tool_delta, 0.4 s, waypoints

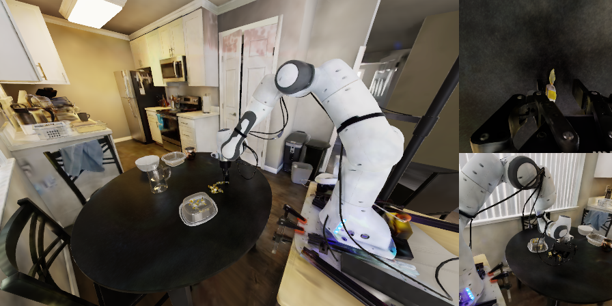R -22 552 769, 1 100 -2, 18 -2 -98, 42. Camera 573, 0 41 91, 100 -1 0

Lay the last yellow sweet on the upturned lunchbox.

R492493508502499500499
